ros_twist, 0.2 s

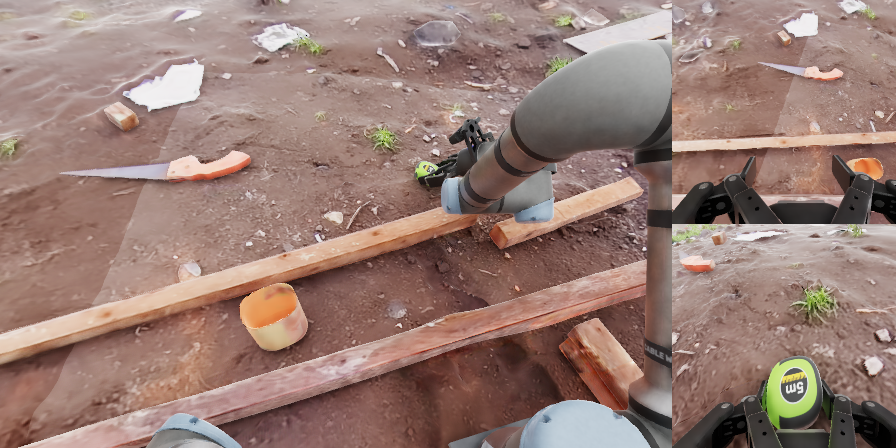R 675 -415 23, 56 48 -67, 59 -80 -9, 61. L 377 338 463, 49 0 -87, 2 -100 1, 88. Camera -16 9 768, 62 -16 -77, -26 -97 -1

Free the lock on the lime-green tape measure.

right_twist: {linear: {x: -0.005, y: 0.001, z: 0.011}, angular: {x: 0.00, y: 0.00, z: 0.00}}
right_gripper: {position: 0.020}
left_twist: {linear: {x: 0.000, y: 0.000, z: 0.000}, angular: {x: 0.00, y: 0.00, z: 0.00}}
left_gripper: {position: 0.086}
